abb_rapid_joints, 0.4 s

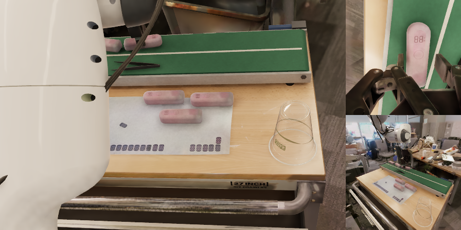R joints 2 45 11 -78 -10 121 -83, 719 120 74, -1 0 -100, -99 -16 1, 46. Camera -120 -195 697, 66 22 -72, 15 -98 -16
MoveAbsJ [1.6,45.2,10.9,-77.8,-10.2,120.9,-83.3], vmax, fine, tool0;
g_MoveTo 46.5;

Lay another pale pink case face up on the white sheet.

MoveAbsJ [1.5,46.3,10.8,-77.8,-10.2,122.1,-83.4], vmax, fine, tool0;
g_MoveTo 0.7;
